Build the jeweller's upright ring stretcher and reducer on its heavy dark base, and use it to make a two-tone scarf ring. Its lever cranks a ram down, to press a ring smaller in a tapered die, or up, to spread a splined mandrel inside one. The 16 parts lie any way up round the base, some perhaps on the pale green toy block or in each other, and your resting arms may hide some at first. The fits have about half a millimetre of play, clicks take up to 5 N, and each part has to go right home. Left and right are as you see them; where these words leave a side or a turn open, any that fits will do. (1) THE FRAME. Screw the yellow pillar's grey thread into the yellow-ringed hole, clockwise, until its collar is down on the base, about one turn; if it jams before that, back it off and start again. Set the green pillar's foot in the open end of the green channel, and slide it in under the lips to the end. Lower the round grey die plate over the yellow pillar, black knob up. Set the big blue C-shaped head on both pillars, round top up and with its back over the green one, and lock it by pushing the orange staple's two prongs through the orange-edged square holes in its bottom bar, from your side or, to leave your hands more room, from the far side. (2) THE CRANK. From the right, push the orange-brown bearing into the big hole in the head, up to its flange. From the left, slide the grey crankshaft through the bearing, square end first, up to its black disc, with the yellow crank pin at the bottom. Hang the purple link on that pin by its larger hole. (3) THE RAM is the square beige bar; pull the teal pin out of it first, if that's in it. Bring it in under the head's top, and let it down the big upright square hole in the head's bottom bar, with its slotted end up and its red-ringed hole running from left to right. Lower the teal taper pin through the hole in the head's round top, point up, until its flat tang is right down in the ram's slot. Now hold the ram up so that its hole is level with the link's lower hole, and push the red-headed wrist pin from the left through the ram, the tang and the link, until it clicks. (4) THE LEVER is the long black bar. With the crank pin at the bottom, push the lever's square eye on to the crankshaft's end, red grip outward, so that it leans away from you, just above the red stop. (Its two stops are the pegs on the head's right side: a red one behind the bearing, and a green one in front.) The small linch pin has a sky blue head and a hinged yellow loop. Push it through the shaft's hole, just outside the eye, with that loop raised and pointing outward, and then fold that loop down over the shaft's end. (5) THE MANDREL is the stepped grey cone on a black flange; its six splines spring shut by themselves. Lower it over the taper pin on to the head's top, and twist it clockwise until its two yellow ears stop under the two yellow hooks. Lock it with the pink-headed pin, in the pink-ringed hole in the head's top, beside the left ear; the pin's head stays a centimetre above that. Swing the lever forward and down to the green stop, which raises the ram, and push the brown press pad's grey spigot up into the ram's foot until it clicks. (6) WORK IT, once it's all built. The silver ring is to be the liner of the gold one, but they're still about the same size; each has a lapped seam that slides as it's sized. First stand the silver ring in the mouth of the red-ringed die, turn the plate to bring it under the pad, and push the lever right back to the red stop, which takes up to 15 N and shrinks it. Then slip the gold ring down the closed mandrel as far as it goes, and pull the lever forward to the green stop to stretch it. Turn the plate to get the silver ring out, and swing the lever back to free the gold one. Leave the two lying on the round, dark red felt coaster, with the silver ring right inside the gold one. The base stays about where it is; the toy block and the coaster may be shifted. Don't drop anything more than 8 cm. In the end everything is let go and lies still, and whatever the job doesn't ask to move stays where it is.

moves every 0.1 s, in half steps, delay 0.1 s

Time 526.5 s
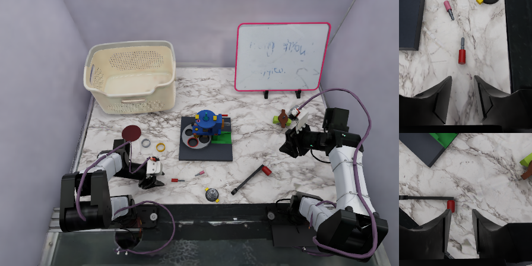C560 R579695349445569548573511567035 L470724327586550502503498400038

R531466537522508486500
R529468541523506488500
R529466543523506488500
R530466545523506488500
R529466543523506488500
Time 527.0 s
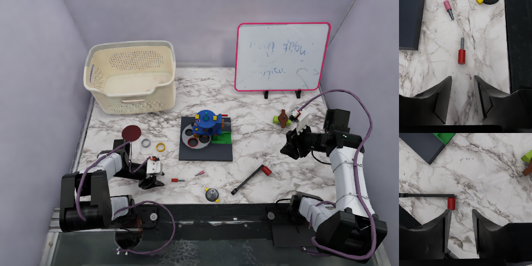C560 R580694348446569548573510567035 L470724327586550502504497400038

R526468543522506489500
R518476536519504492500
R511484526515502494500
R507490517509502496500
R505494511506502498500
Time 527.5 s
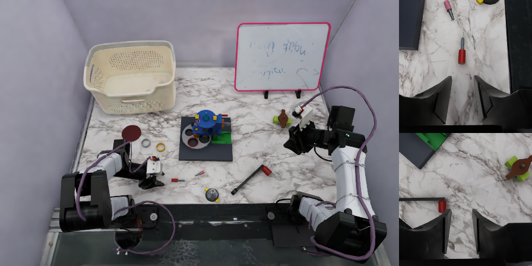C560 R583691353451567555575501566035 L470724327586550502504498400038

R501498504
hold
hold
R498502497
R498504497
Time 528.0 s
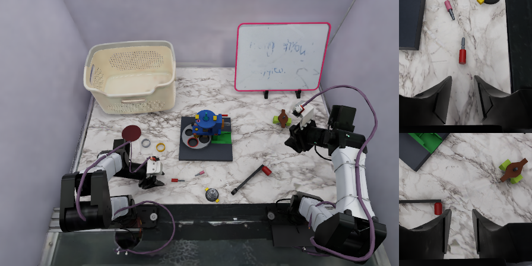C560 R584690354452566557575498566035 L470724327586550502504498400038

R498504497
R498504497
R498504497
R498504497
R498504497
R498504497 L508506501498504501493
R498504497 L518510502497506502493
R498504497 L528514502494508502495
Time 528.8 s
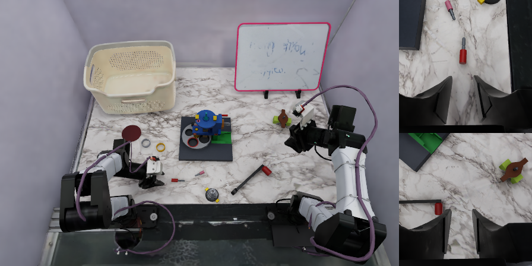C560 R584690354452566557576499565035 L471724327586551502503499400032

R500504497 L531516502492506503500
R500504497 L526516506491502504500
R500502497 L523516508492500503500
R498504497 L519516509492500503500
R498502497 L516518508494500505500
